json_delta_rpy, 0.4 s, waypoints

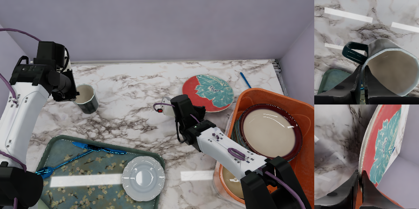R 503 -169 54, 73 -19 -65, 62 -22 76, 7. L 517 295 140, 44 12 -89, 24 -97 -1, 5. Camera 159 -2 772, 45 -1 -89, -1 -100 0

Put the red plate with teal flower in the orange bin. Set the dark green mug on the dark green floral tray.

{"right": {"position": {"x": 8.3, "y": 5.3, "z": 31.6}, "rotation": {"roll": 1.0, "pitch": -3.8, "yaw": -0.2}, "grip": 0.00}, "left": {"position": {"x": 4.4, "y": 0.5, "z": 20.7}, "rotation": {"roll": -0.5, "pitch": -2.8, "yaw": 0.0}, "grip": 0.00}}
